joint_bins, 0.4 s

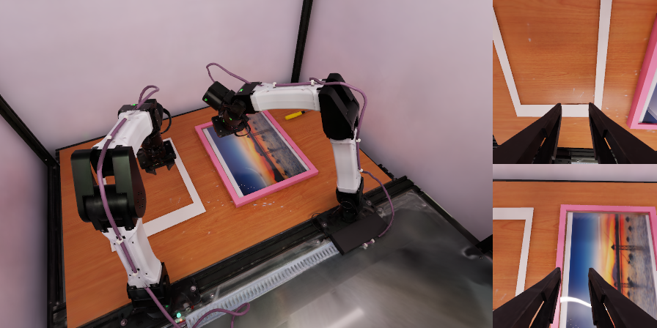R joints 38 111 91 -42 20 32, 412 -61 151, 56 0 -83, 0 -100 0, 36. L joints -20 104 87 -65 -4 -20, 348 185 135, 15 2 -99, 0 -100 -2, 36. Camera -250 178 782, 59 -29 -76, -44 -90 0

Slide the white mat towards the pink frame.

done
